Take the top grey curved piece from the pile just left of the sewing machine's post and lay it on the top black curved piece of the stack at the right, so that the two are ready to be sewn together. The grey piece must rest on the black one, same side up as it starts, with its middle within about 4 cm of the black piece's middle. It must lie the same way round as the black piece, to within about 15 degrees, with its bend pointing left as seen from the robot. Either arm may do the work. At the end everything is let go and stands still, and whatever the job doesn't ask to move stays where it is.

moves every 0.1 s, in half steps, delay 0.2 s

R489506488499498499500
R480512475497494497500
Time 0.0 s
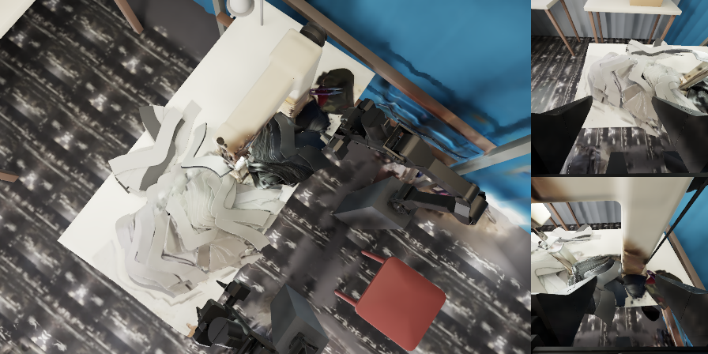C581 R550754329438563547561501579086 L461758205440567545559499581086

R462522451495488491495
R450532438494486490495
R431540417491482487494
R423550405490480485500
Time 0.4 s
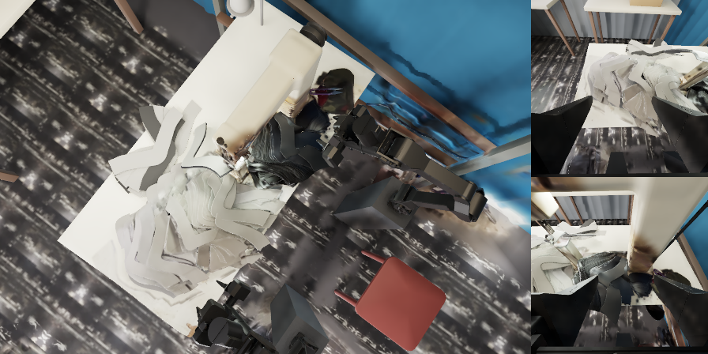C581 R543759320438567540555501583078 L461758205440567544559499581086

R419552400490478485493
R418554402490476485500
R416554403488476484492
R418556405488478484500
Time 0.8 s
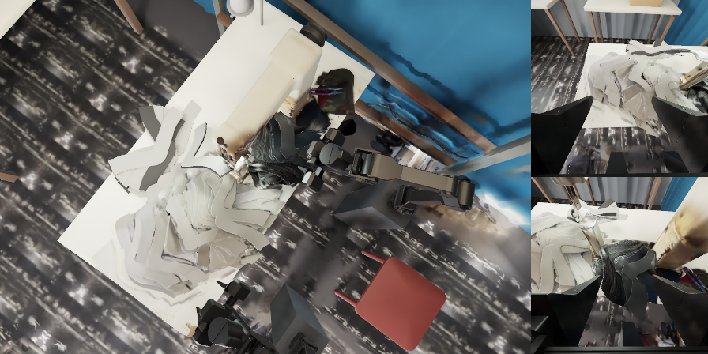C581 R528769301441576526542502591069 L461758205440567545559499581086

R418560405490478485492
R416564406490478485500
R419568409488476484492
R417570413488476484500
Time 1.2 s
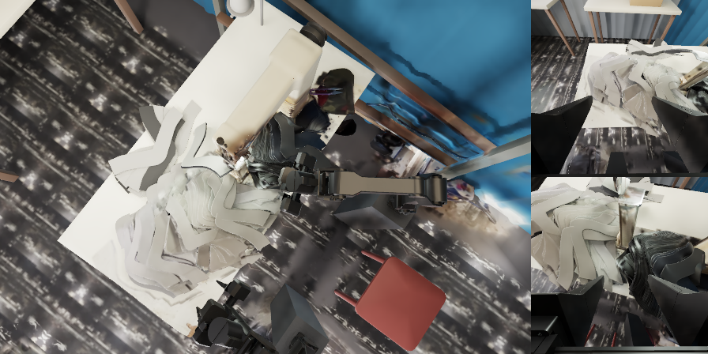C581 R511782282447584512528504596058 L461758205440567544559499581086

R426570426490478485500
R433570437491482487500
R448562453494484490500
R458556468493486493500
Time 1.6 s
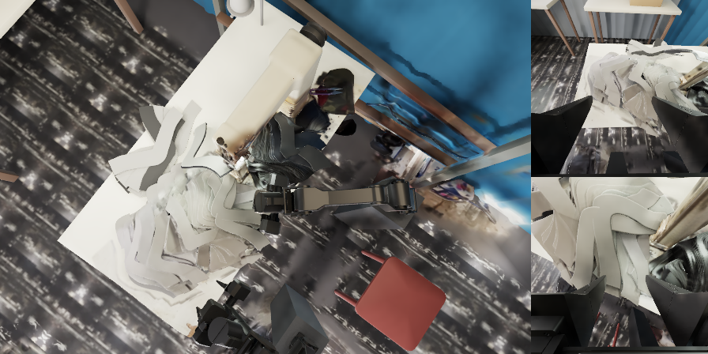C581 R497798266456590498515509598057 L461758205440567544559499581086

R474542483495490494500
R484528491497494497500
R492510497
R496502498
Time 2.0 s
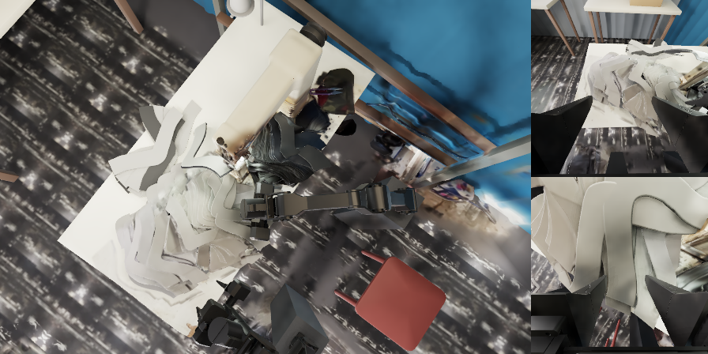C581 R491807262461592492509512599057 L461758205440567544559499581086

hold
hold
hold
hold
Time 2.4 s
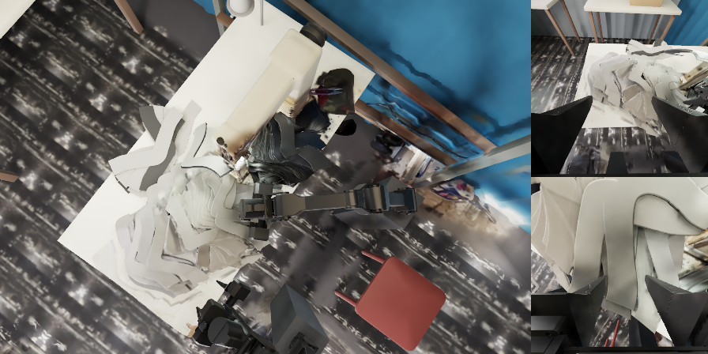C581 R490807262461592492508512599057 L461758205440567544559499581086

R497502497
R496504496500496500500
R496506496
R496508496500494500500
R495508497
R493506495500496500500
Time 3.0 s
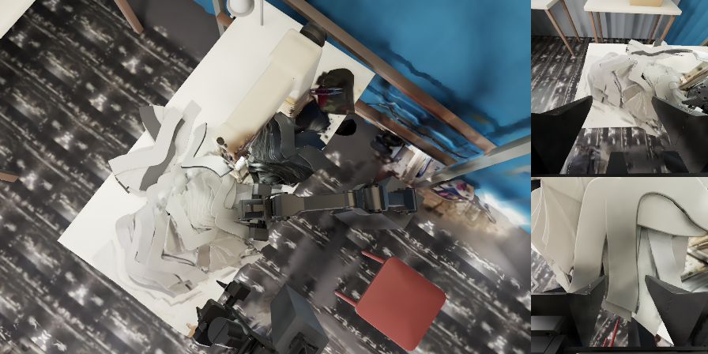C581 R490809261461592491506512599057 L461758205440567544559499581086

R495506497
R496506498
R497506497
R497506500
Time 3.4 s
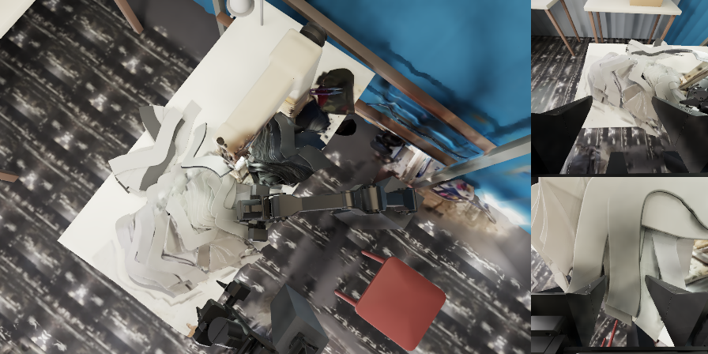C581 R489810261462592491504512599057 L461758205440567544559499581086

R496508498
R497506500
R500500500
R500500500
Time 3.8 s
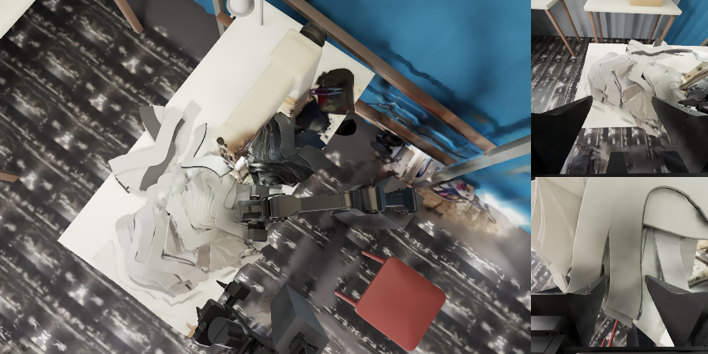C581 R489811261462592490504512599057 L461758205440567544559499581086

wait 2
R500500500500500500494
R500500500500500500494
R500500500500500500488
R499500501500500500488
R500500500500500500488
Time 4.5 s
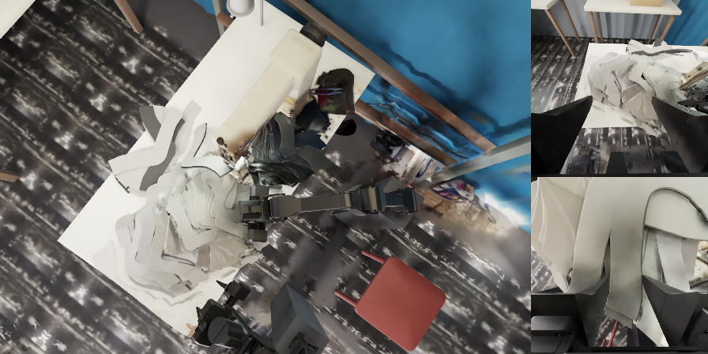C581 R488811260462592490504512599046 L461758205440567544559499581086

R500502500500500500488
R500502500500500500489
R500500500500500500489
R503502500500500500494
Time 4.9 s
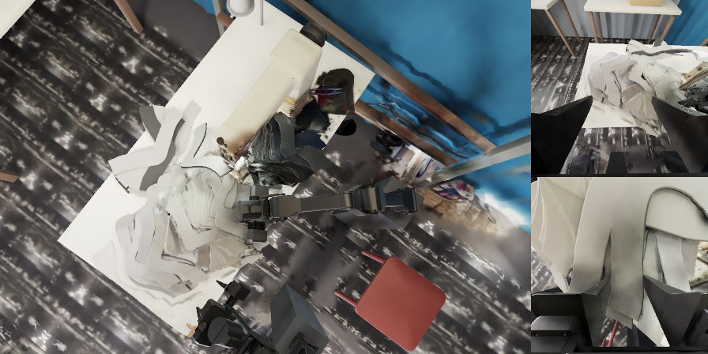C581 R488811260461592490503512599041 L461758205440567544559499581086

R500500500500500500494
R500502500500500500494
R500500500500500500504
hold
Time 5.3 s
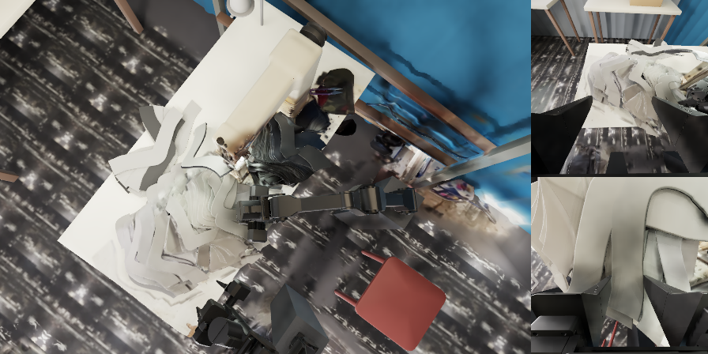C581 R488811260461592490503512599041 L461758205440567544559499581086

hold
R502490496
R503480492
R508462482
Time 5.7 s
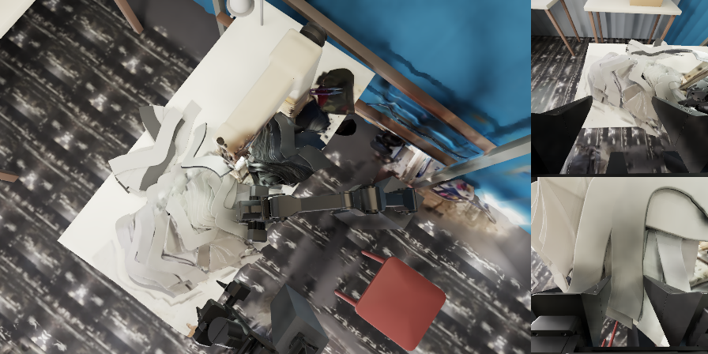C581 R488811260462592490503512599042 L461758205440567544559499581086

R513448470
R532436455
R548436446500498500500
R576442468500496497500
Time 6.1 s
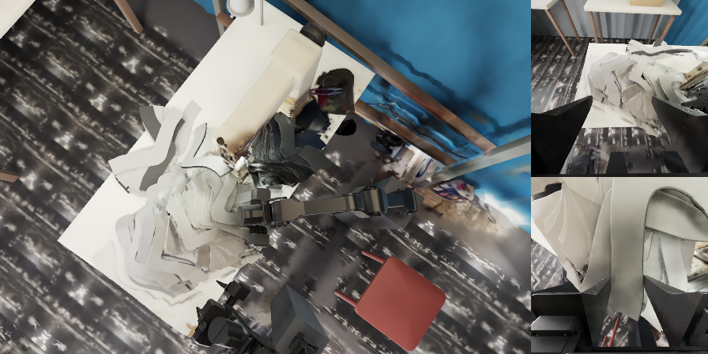C581 R492802255462592490503512599042 L461758205440567544559499581086

R597448494499494496500
R602462540499494496500
R599472570500494494500
R584484597500494494500
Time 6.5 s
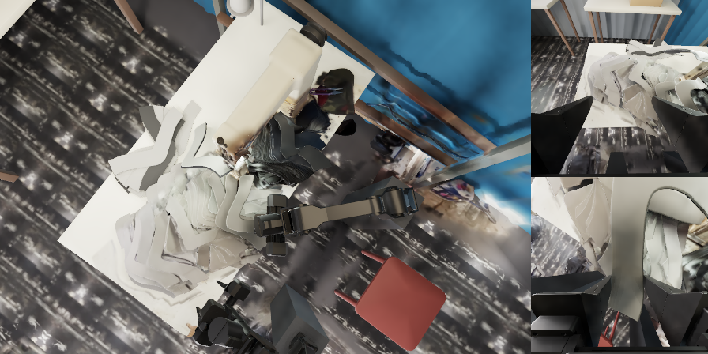C581 R509792253465593489500512599042 L461758205440567544559499581086

R571494610500492494500
R561502617499492496500
R557504618499492496500
R558508617500492494500
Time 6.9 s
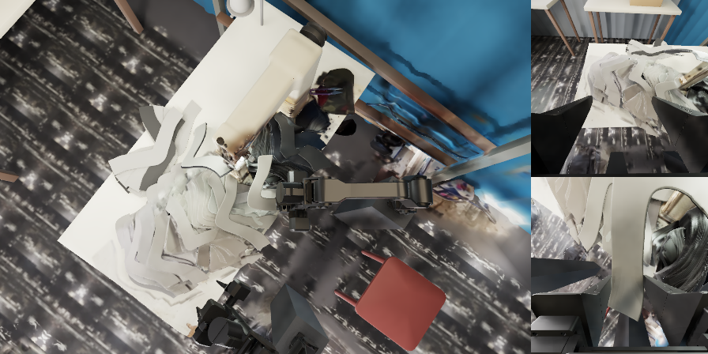C581 R524790275470594487497512599042 L461758205440567544559499581086

R561512617500492494500
R555520601500492497500
R547526586500494497500
R535532563
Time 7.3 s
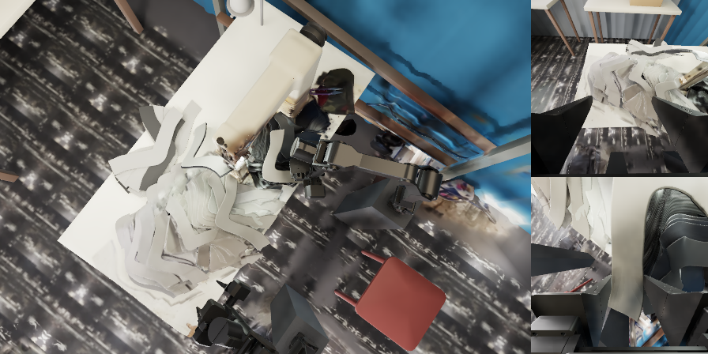C581 R536793298474595485492514599042 L461758205440567544559499581086

R526536547499498499500
R514530528
R509520519
R502508509
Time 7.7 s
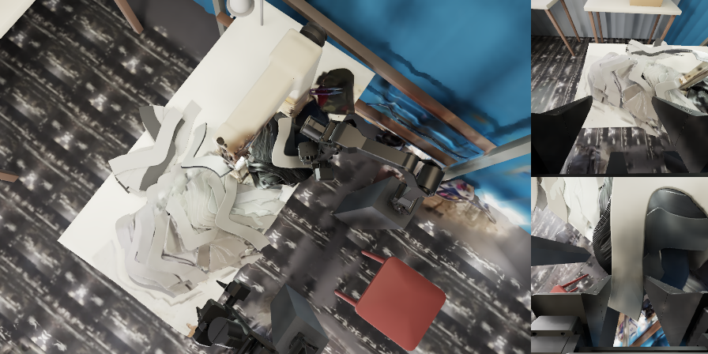C581 R542799308476596483491515598042 L461758205440567544559499581086

hold
R499496501
hold
R497496500
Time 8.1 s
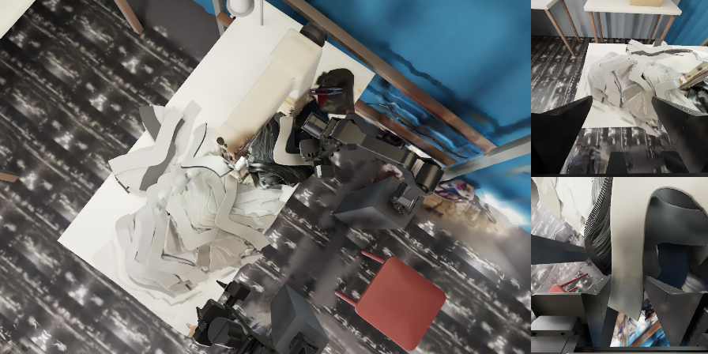C581 R542800309475595483490515598042 L461758205440567544559499581086

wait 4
R500504500
R500508500
R501510499
R500508500500498500500
R500510500
R500508500
R501510499
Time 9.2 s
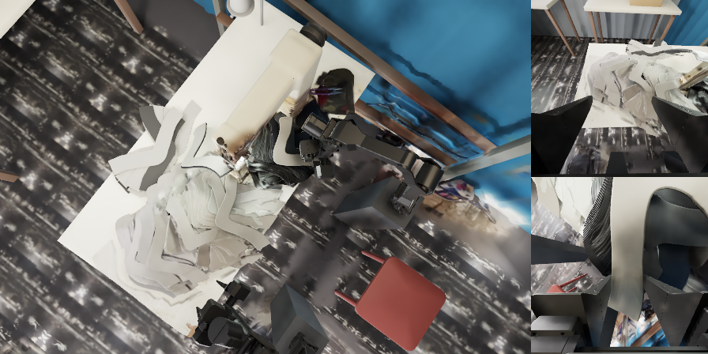C581 R542802309475595483489514598042 L461758205440567544559499581086

R500510500
R500508500
R499508499
R500510500
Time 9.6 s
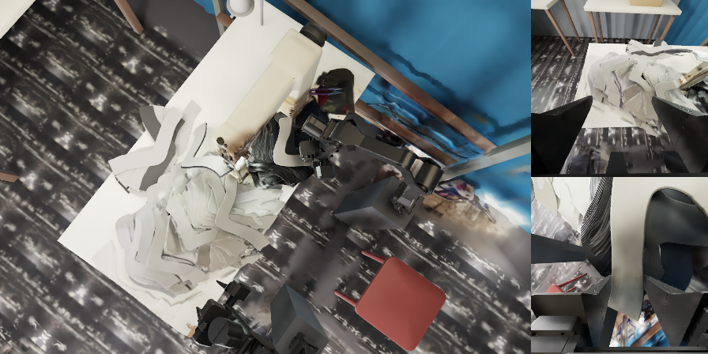C581 R543804309475595483489514598042 L461758205440567544559499581086

R501508499
R501508499
R499510499
R500508500
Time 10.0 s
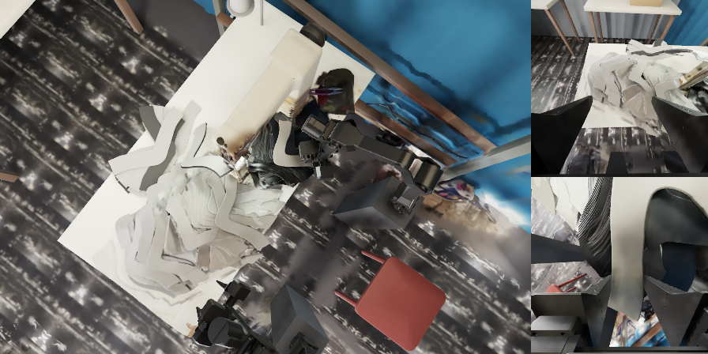C581 R543805309476596483489515598042 L461758205440567544559499581086

R500500500
hold
hold
hold
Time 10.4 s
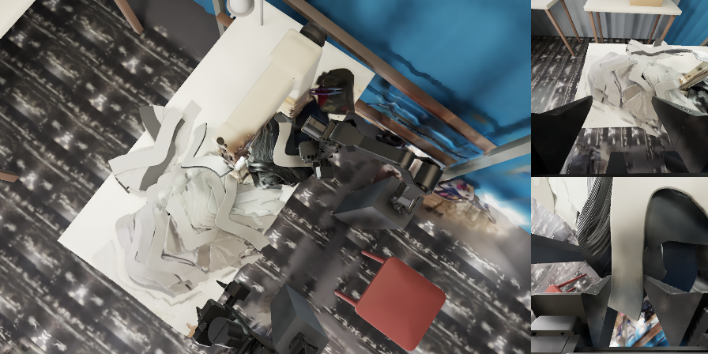C581 R543805309475595483489515598042 L461758205440567544559499581086

R500502500500500500517
R500500500501500501517
R499502499500500500511
hold
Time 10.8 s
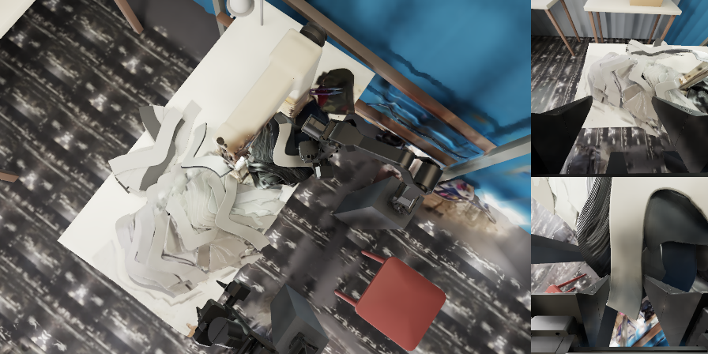C581 R542805309475595483489514598061 L461758205440567544559499581086

hold
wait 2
R505484503
R509468508
R521442503
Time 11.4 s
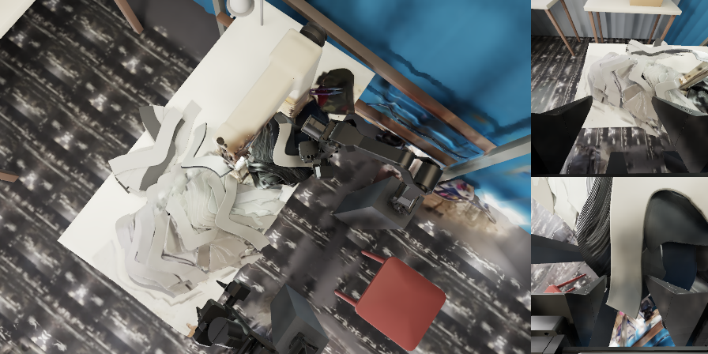C581 R542805309475595484489514598058 L461758205440567544559499581086

R531424499
R542424487
R548434476
R538454477
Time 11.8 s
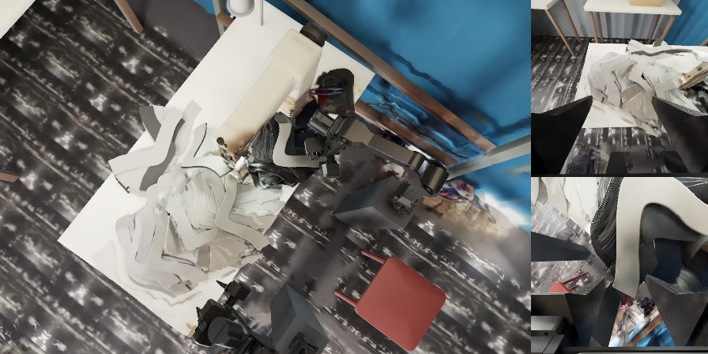C581 R549792309476596483490515598058 L461758205440567544559499581086

R528468483
R512484492
R503494497
hold
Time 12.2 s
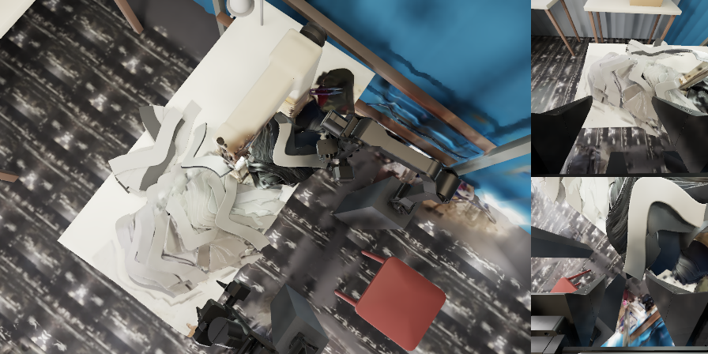C581 R555785305476596483490515598058 L461758205440567544559499581086

hold
hold
hold
hold
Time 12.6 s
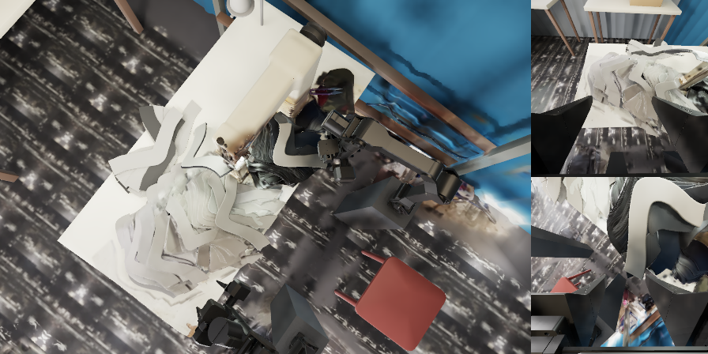C581 R554785305475595483490514598058 L461758205440567544559499581086

hold
hold
hold
hold
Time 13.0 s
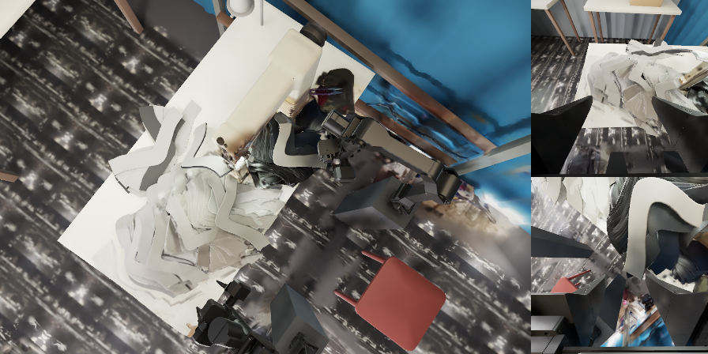C581 R554785305475595483490514598058 L461758205440567544559499581086

hold
hold
hold
hold
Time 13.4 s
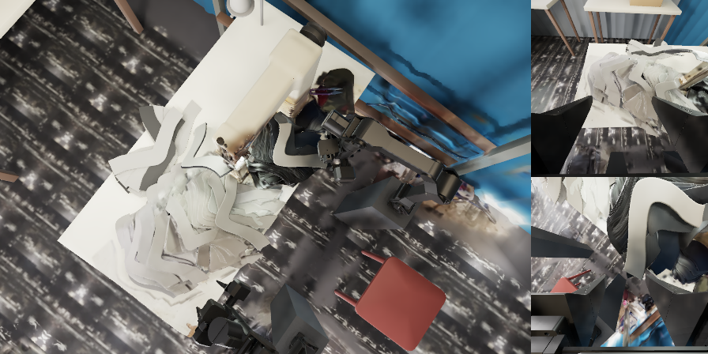C581 R554785305475595483490514598058 L461758205440567544559499581086

done
